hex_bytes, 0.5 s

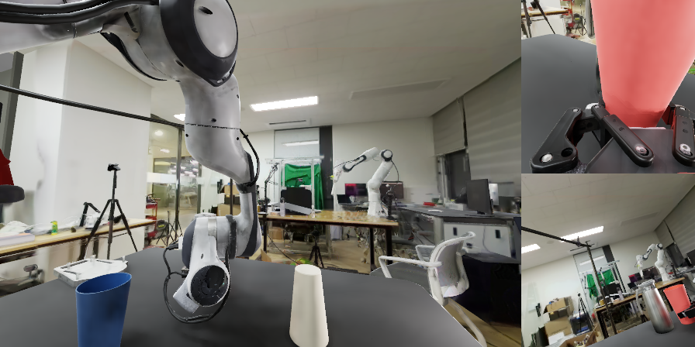R -191 270 683, -30 26 92, 95 -2 31, 66. Camera 340, 0 -8 100, 100 -1 0

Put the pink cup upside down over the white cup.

7FF7FF800800800800B2E
